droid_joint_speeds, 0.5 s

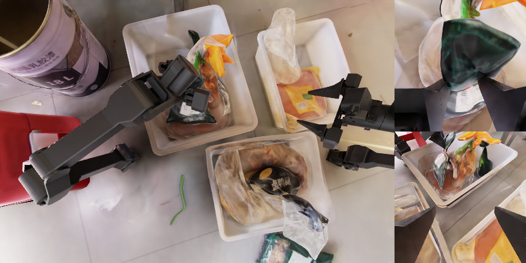R joints 0 71 75 -44 0 -1, 152 -128 287, 32 69 -65, 91 -41 1, 86. L joints -4 75 70 -54 -8 -32, 226 215 204, 43 -30 -85, -32 -93 17, 34. Camera 38 197 723, 11 -4 -99, 0 -100 4

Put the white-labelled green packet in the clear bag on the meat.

[0.00, 0.00, 0.00, 0.00, 0.00, 0.00, 0.00, 0.00, 0.03, 0.00, 0.03, -0.03, 0.00, 0.15]
